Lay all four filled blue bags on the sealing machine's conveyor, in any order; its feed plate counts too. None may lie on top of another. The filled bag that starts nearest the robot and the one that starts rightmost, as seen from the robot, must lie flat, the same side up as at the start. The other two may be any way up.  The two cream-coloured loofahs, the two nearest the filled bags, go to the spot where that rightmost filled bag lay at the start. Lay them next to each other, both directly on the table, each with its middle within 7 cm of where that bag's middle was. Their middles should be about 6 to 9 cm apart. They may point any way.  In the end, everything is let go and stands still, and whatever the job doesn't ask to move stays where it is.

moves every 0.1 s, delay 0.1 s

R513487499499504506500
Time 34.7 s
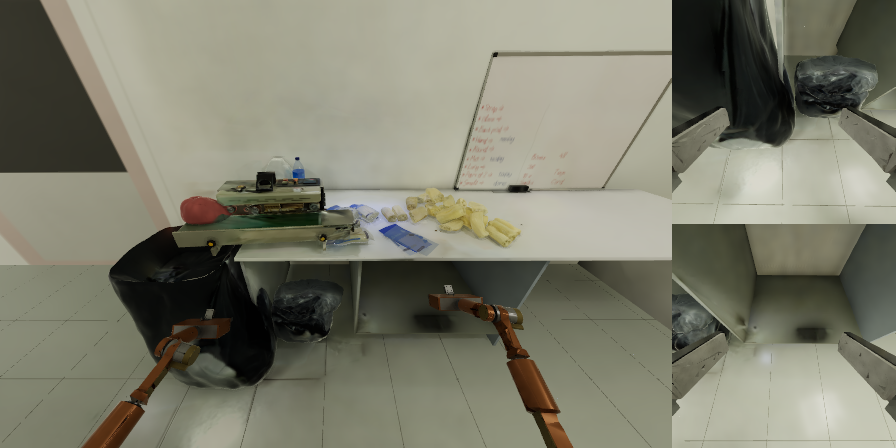C531 R608684404501565576600500499084e612650265 L381695386499565576600500501084e378652247 E500530

R522476498499508513500 L500498502
R530468498499510516500 L500498502
R533465498498510518500
R534464498499511518500
R534463498499511518500
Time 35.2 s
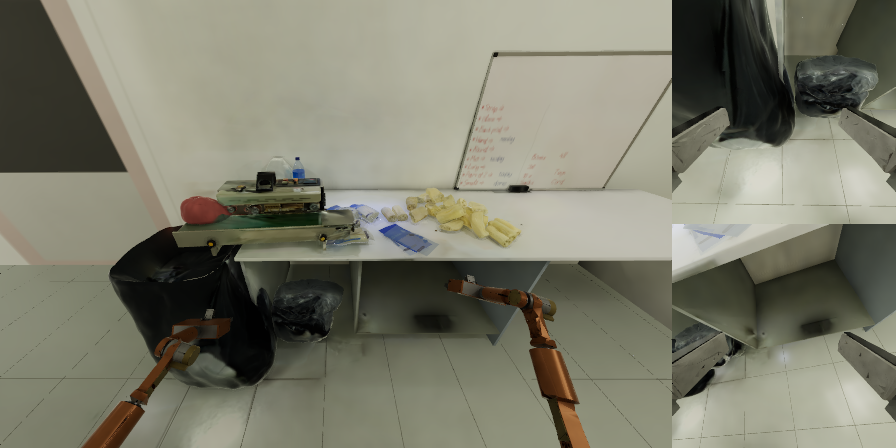C531 R623668403496567574595525482084e616648270 L381695386499565576600500501084e378652247 E500530

R534463499498511518500
R534463499499511518500
R533463499499511518500
R534463499498511518500
R534462499499511518500
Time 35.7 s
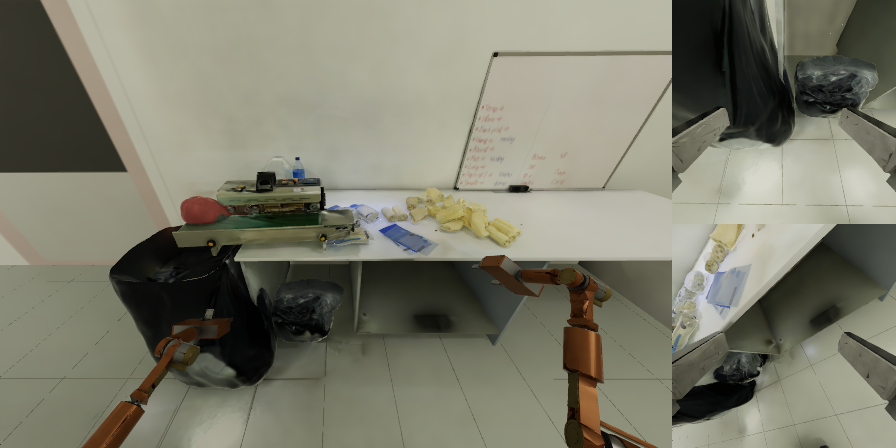C531 R643648401489567573575554461084e623642281 L381695386499565576600500501084e378652247 E500530

R535463499499511517500
R534463499499511517500
R534462499499511518500
R535462500499511518500
R535462500499511518500
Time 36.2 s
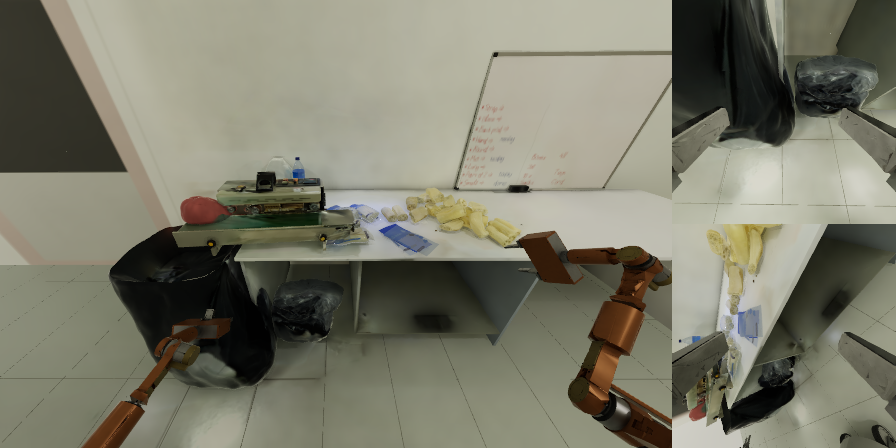C531 R662627400483565574542573446084e633633294 L381695386499565576600500501084e378652247 E500530

R531466500499509516500
R528469500499508514500
R514483500500505508500
R502496501
R498502501
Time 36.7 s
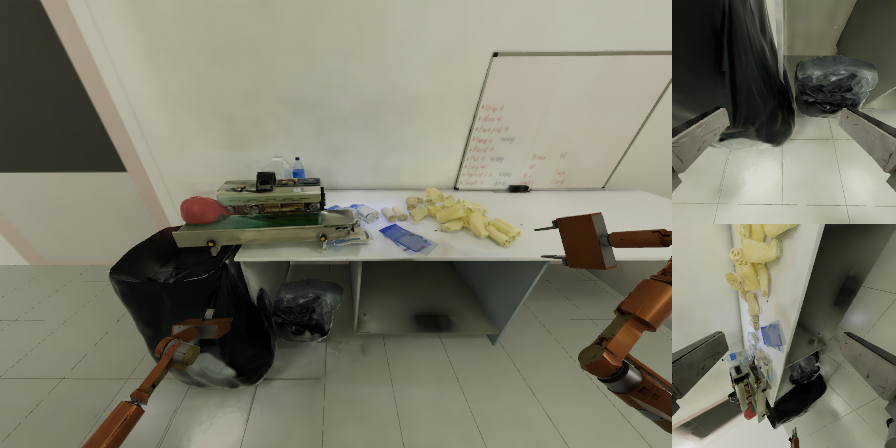C531 R676612400480561577516579441084e641622304 L381695386499565576600500501084e378652247 E500530

R499502501
R498502501
R498502501
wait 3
B505499505
B509498510
B514496514
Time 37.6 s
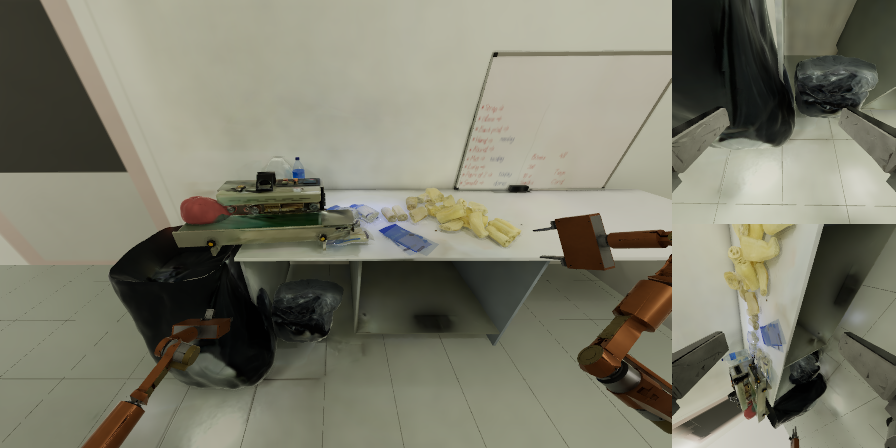C531 R675613401479561576516579441084e640623305 L380695386499565576600500501084e378652247 E500530

B517495517
B518495518
B518495518
B518495518
B518495518
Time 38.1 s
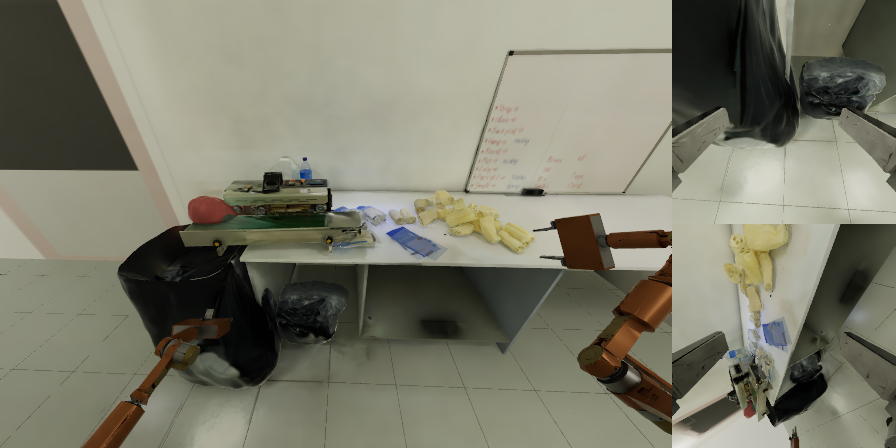C531 R673614406478561576517579441084e641624309 L379696387498565576600500503084e380653247 E500530

B518495518
B518495518
B518495518
B518494518
B518494518
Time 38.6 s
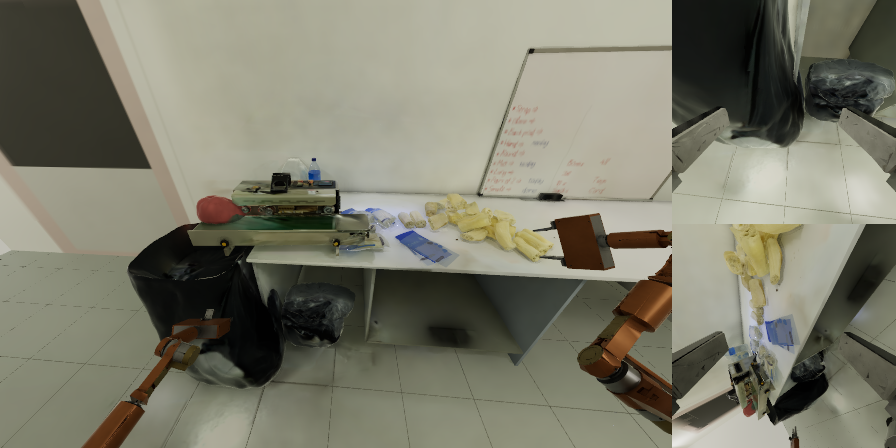C530 R675611411478561576517579441084e642621314 L381694392498565576600500503084e381651252 E500530

B518494518
B518495518
B518495518
B518495518
B518495518
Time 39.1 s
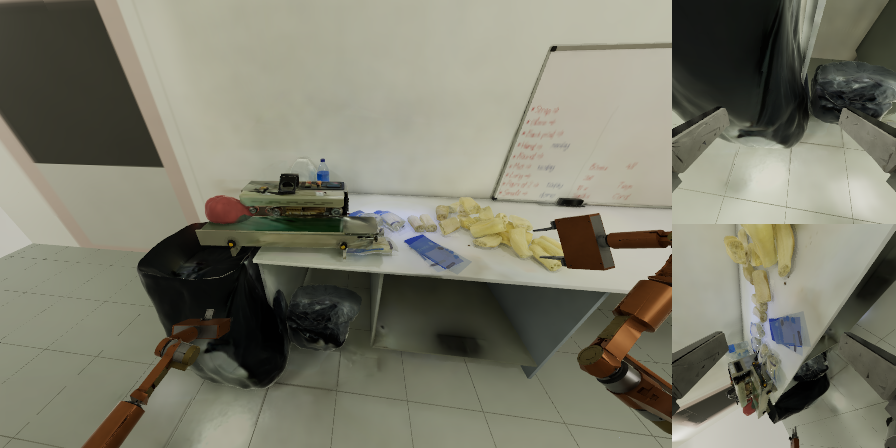C531 R676614404479561576516579441084e642624307 L382696389499565576600500501084e380653249 E500530

B517495518
B517495518
B517495518
B518494518
B518494518
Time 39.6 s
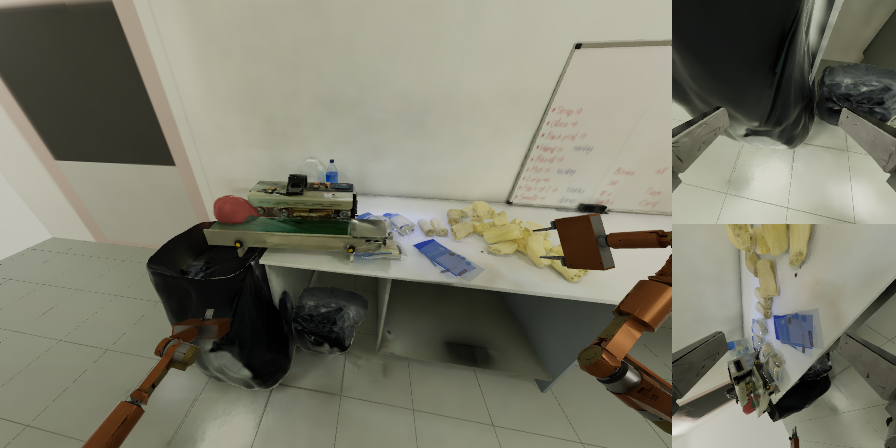C531 R673614407479561576516579441084e639624310 L379696391499565576600500501084e377654251 E500530

B518494518
B518495518
B518495518
B518495518
B518495518
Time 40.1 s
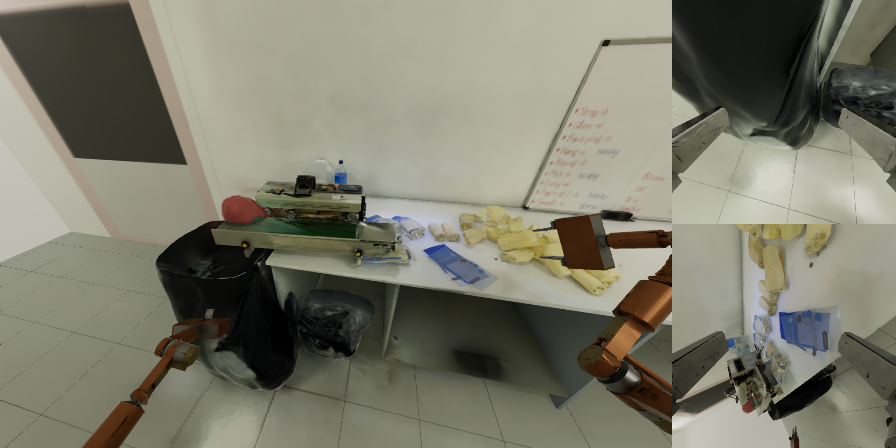C531 R676616404479561576516579441084e642626307 L382698387498565576600500502084e381655248 E500530

B518495518
B517495518
B517494518
B517494518
B518494518
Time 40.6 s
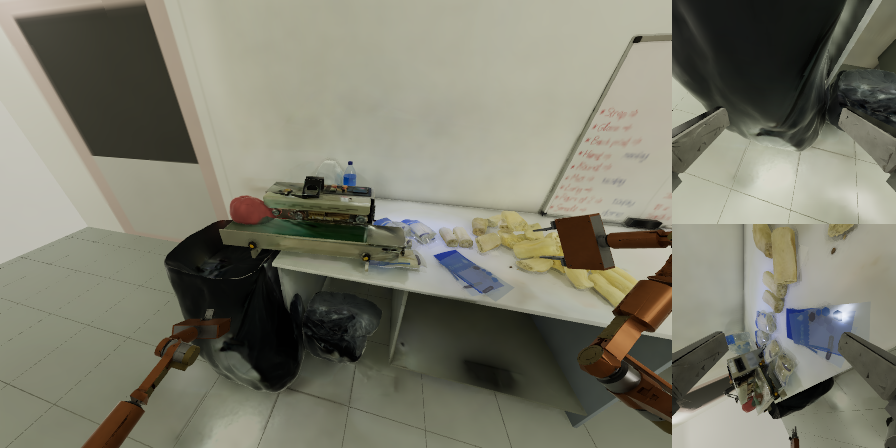C531 R675613403480561577515579441084e640623307 L380696391500565576600500500084e377653252 E500530

B518495518
B518495518
B518495518
B518495518
B518495518
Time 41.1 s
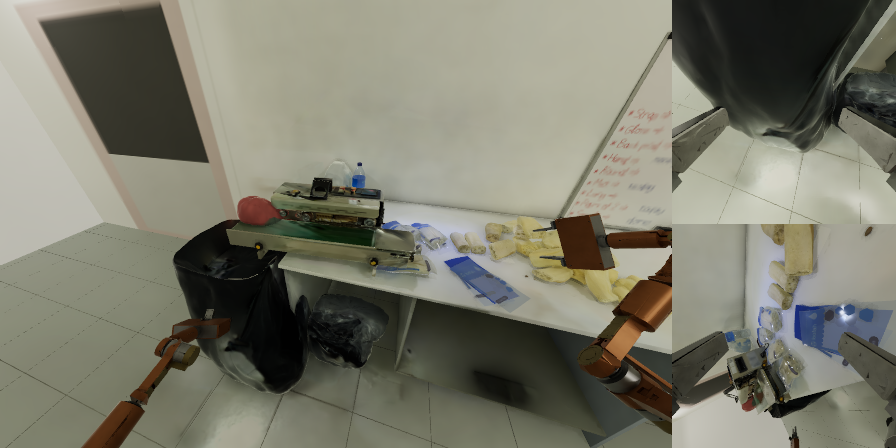C531 R672613409479561576516579441084e638623312 L378695394499565576600500501084e376652255 E500530

B518495518
B518495518
B518496518
B518496518
B518496518
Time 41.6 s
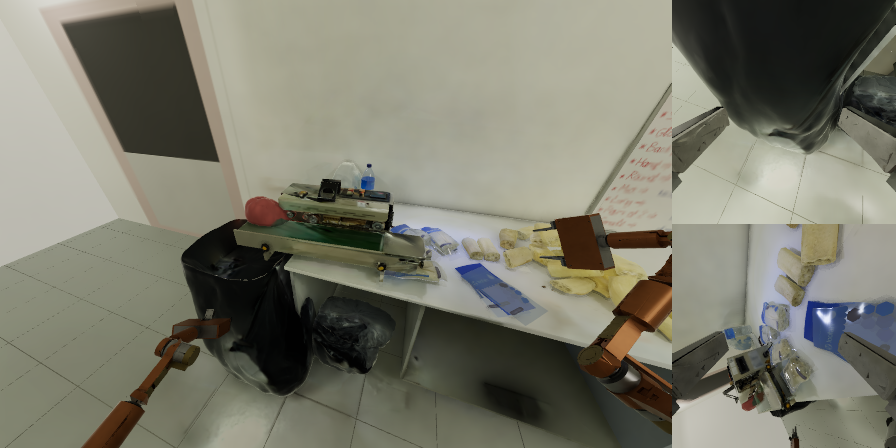C531 R672619403479561576516579441084e637629307 L378701389499565576600500501084e376658249 E500530

B518496518
B518496518
B518496518
B518496518
B518496518
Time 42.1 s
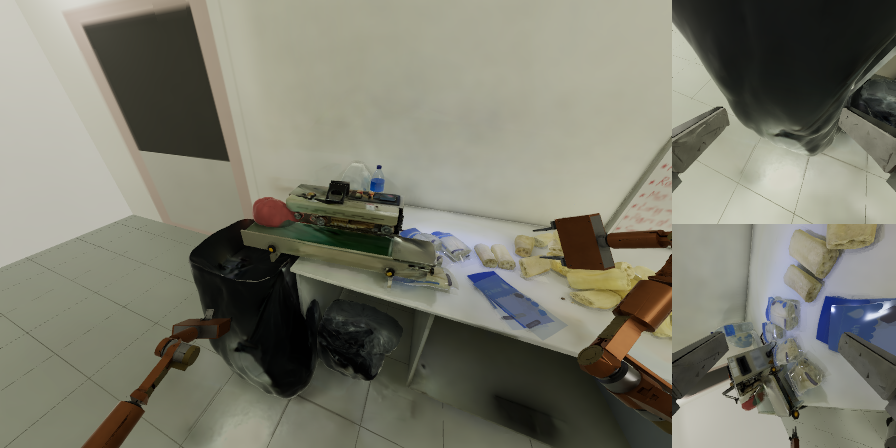C531 R676613406479561576516579441084e642623310 L382695391499565576600500501084e380652251 E500530

B518496518
B518496518
B518496518
B518496518
B513497513
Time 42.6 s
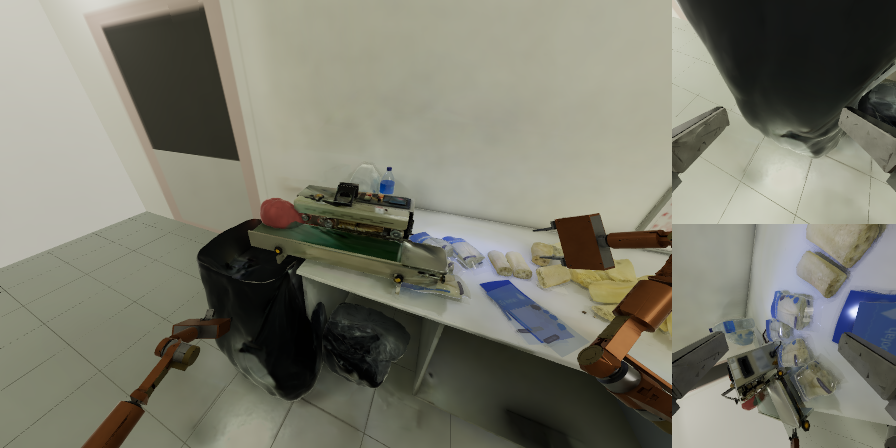C531 R675615406479561576516579441084e642625308 L381697389498565576600500502084e380654249 E500530

B509498508
hold
hold
hold
hold
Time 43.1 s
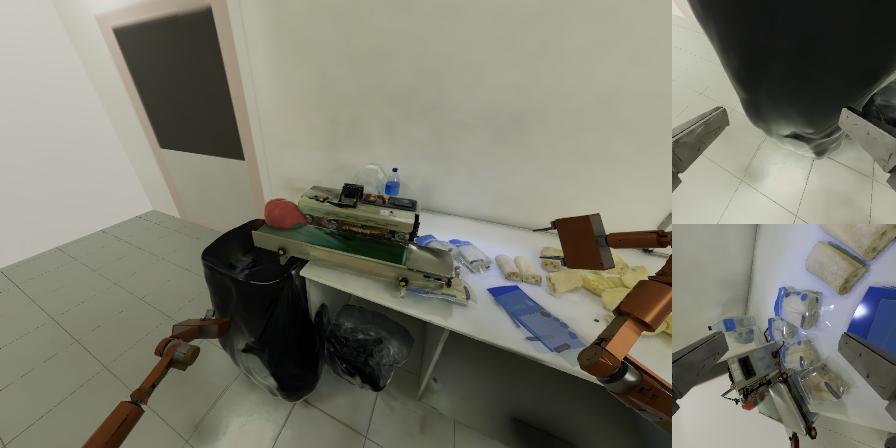C532 R678615402480561577516579441084e643625306 L384697389500565576600500501084e381654250 E498531

hold
E383521
E383521
E430507
E483501
hold
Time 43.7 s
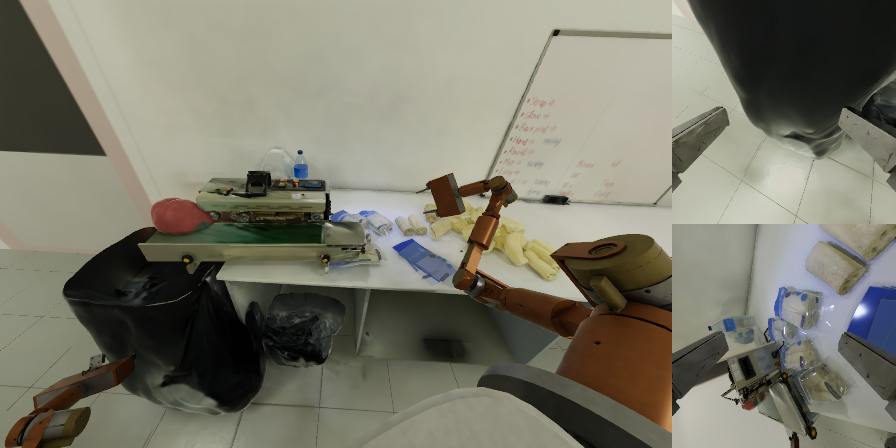C535 R598613457451561562538579452084e604623354 L332695329470565570592500540084e385652200 E477534

hold
R490507499500493501500
R480515498501487502500
R474521497502484503500
R470524497502482503500
R469525497501481504500
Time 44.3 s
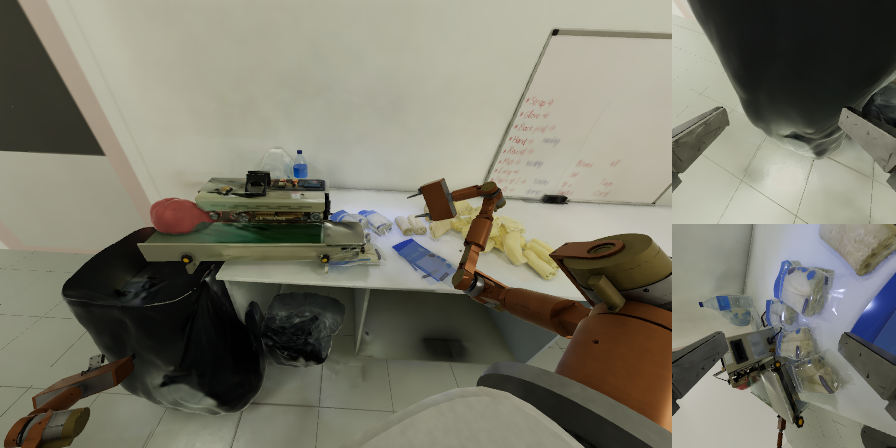C535 R588620456438558552545581462084e603623354 L332695329470565570592500540084e385652199 E477534

R469524497501481504500
R469523497502481504500
R469524497502480504500
R473521497501483503500
R477517498501486503500
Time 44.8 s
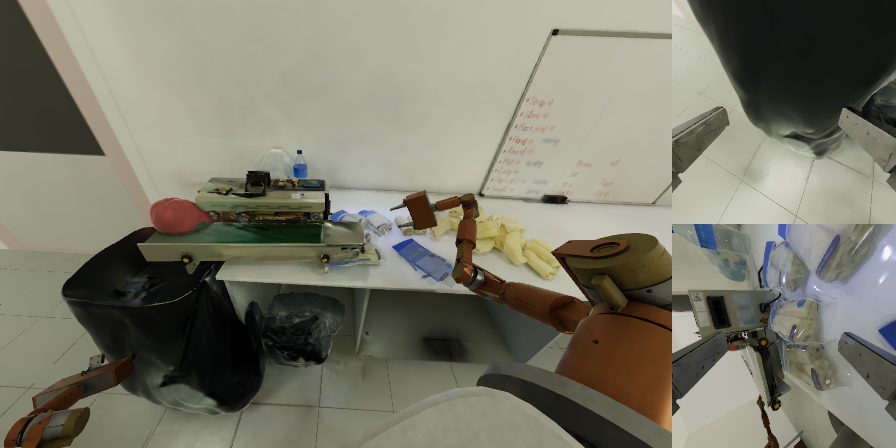C535 R571634454419552527549585483084e604619358 L332695329470565570592500540084e385652199 E477534

R488508499501493502500
R498500500
hold
hold
hold
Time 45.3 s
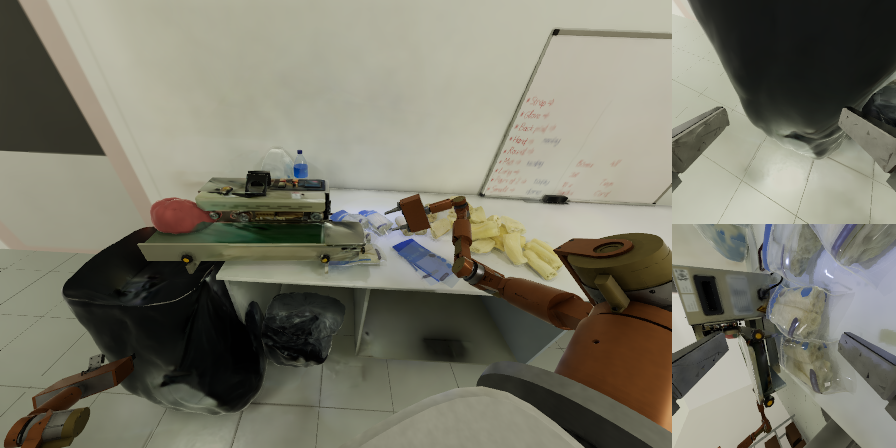C535 R566637453416550519549586488084e604617360 L332695329470565570592500540084e385652199 E477534

R499515499500499499500
R497529498499498498500
R491539499499498497500
R486544501500498497500
R485534502
R485522503
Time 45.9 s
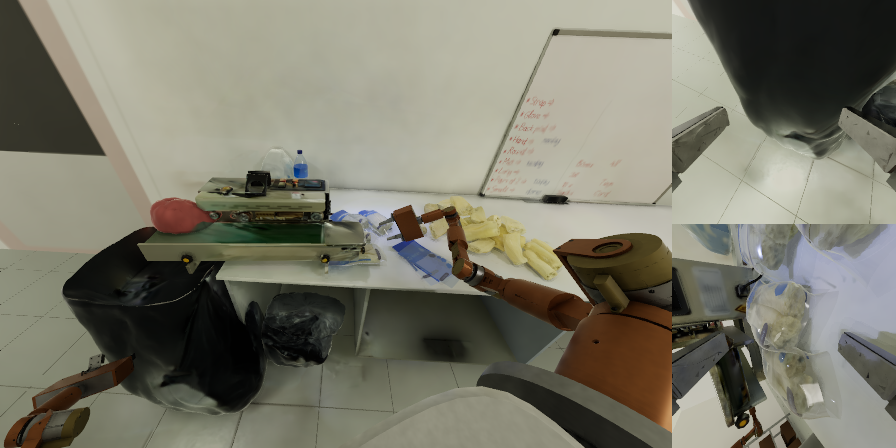C535 R562654454417553517552585489084e604617360 L332695329470565570592500540084e385652199 E477534

R483511503500500502500
R480503503501500504500
R478499504501500505500
R476498505501500506500
R479498504501499505500
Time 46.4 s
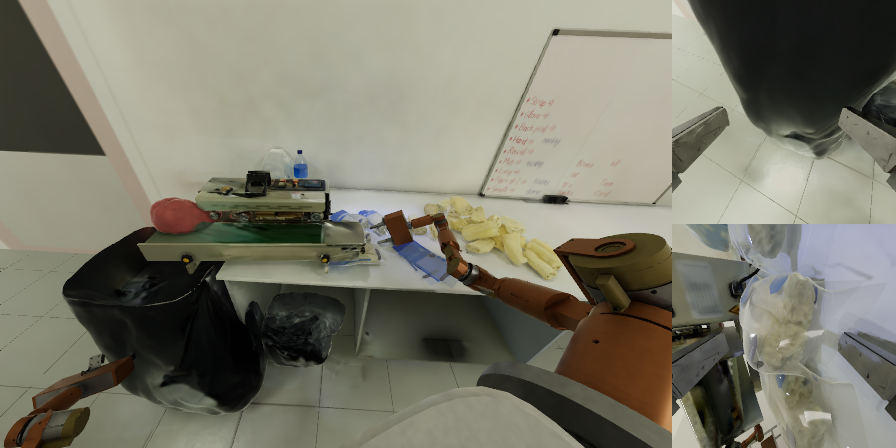C535 R552658456414549517548587490084e600617360 L332695329470565570592500540084e385652199 E477534

R483498503501499504500
R491499502
hold
hold
hold
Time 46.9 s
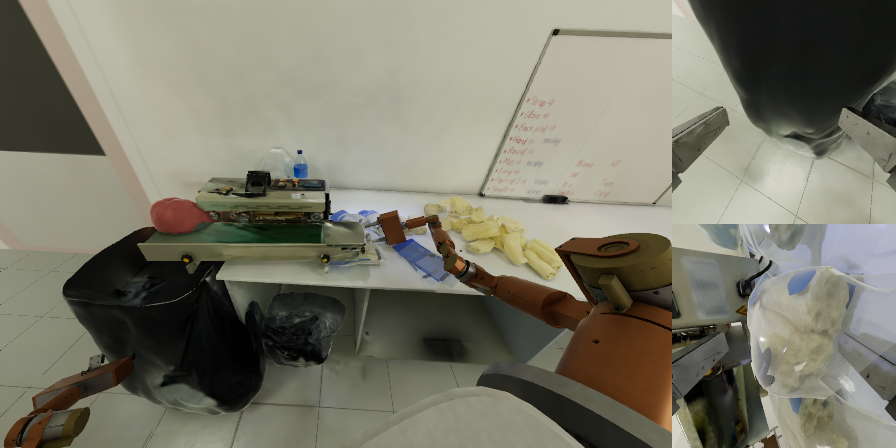C535 R546658457412544517543590491084e598616362 L332695329470565570592500540084e385652199 E477534

R500501500500500499460
R500502500499500498460
R500502500499500497460
R500502500500500497460
R500502500500500498470
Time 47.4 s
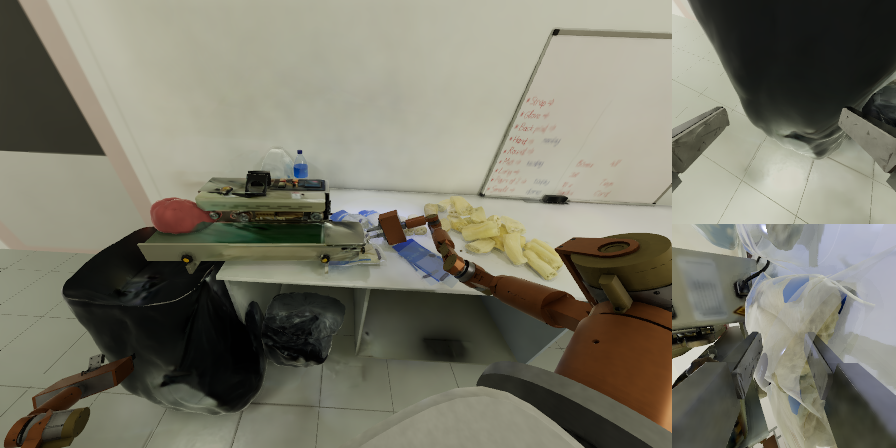C535 R546658457413546517545589491021e598616362 L332695329470565570592500540084e385652199 E477534

R500502500499500498487
R501503500499500497495
R500503500500500497495
R500502500500500499495
hold
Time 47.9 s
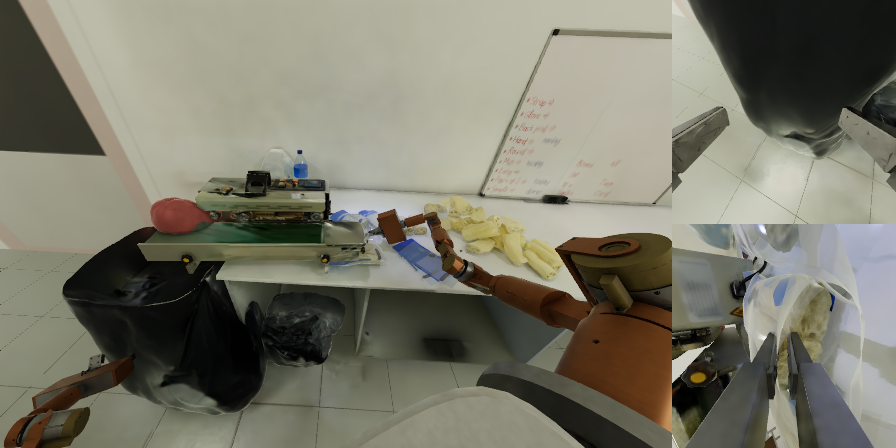C535 R546658457415549517548587490005e597616362 L332695329470565570592500540084e385652199 E477534

hold
hold
R515493497502500505495
R531485494503500511495
R537476493502502513495
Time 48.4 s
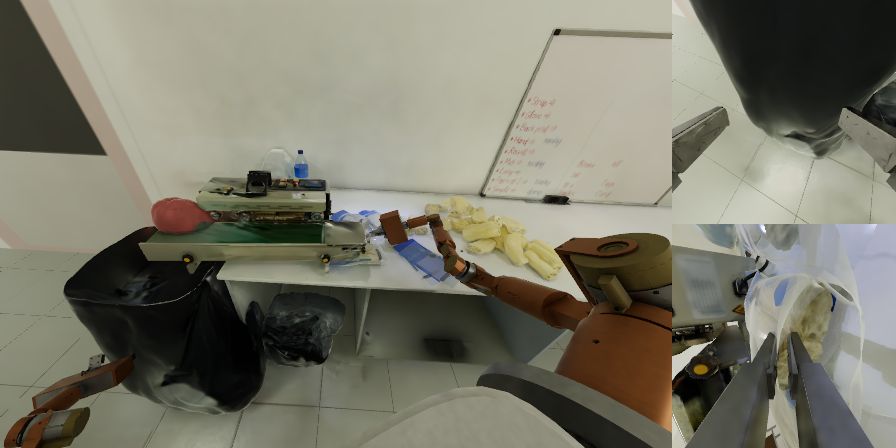C535 R550657456412545516544589492005e598617360 L332695329470565570592500540084e385652199 E477534

R537467494502504514495
R526455497502510509495
R516444499502515504495
R508440498502515504495
R507440499502515503495
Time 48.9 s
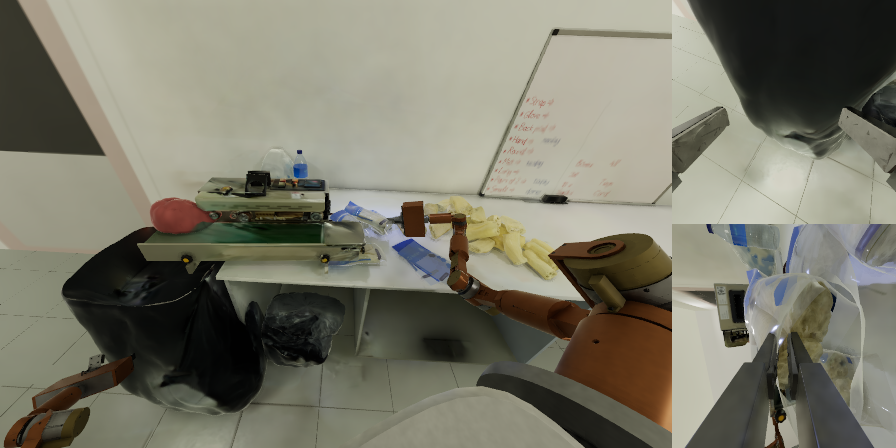C535 R564633454410529534527596490005e599625353 L332695329470565570592500540084e385652199 E477534

R507439499502516503495
R507438499502516503495
R506445500502514503495
R506452500502512503495
R503475500501506501495
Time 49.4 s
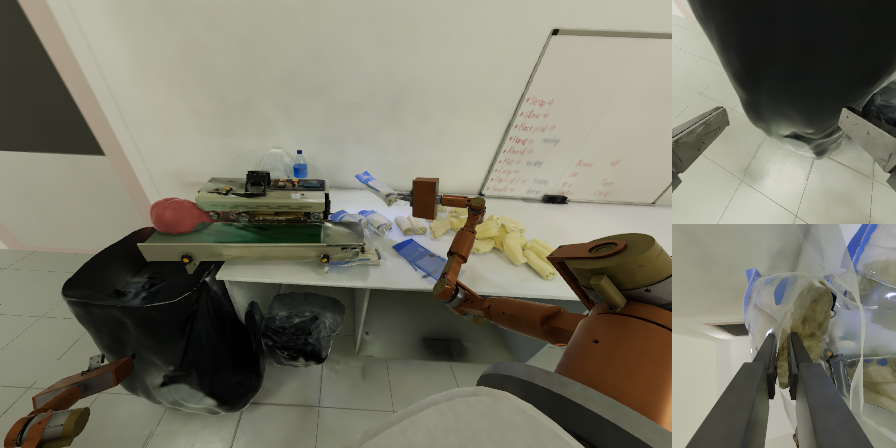C535 R569602454423522559517598486005e588628349 L332695329470565570592500540084e385652199 E477534

R500494500
hold
hold
hold
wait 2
R489496488499507500495
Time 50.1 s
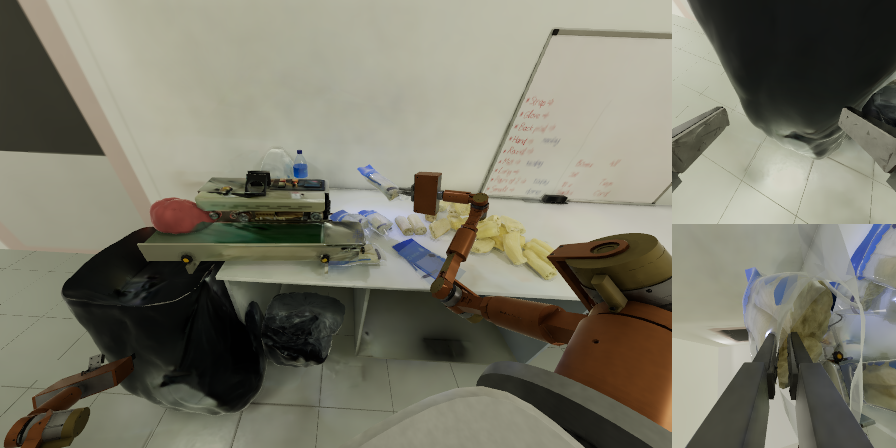C535 R569598454424521562517598487005e584629348 L332695329470565570592500540084e385652199 E477534

R479493476499515500495
R470492466499519499496
R466490461499521499496
R463490460499522499496
R464490460498523499496
